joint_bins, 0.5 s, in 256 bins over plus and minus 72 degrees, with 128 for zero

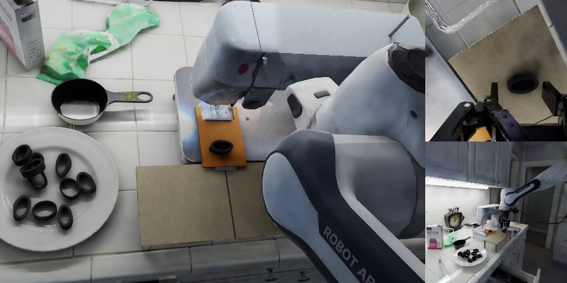R joints -17 25 11 -100 -7 126 -63, 654 -92 105, 1 0 -100, -87 50 -1, 55. Camera 457 198 709, 41 -27 -87, -12 -96 25

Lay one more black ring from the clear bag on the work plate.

125 111 129 119 132 121 125 158
